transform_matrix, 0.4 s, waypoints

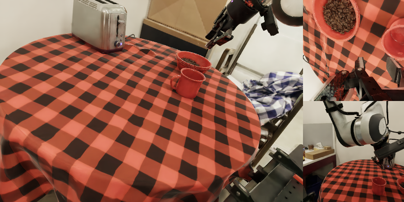R 558 -157 196, 48 -10 -87, -68 59 -43, 41. Camera 186 419 349, 57 -60 -55, -59 -77 24
matrix: -0.560 -0.678 0.476 0.558 -0.800 0.593 -0.096 -0.157 -0.217 -0.435 -0.874 0.196; gripper: 0.041

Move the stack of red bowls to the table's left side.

matrix: -0.455 -0.785 0.421 0.569 -0.890 0.416 -0.187 -0.221 -0.028 -0.460 -0.888 0.144
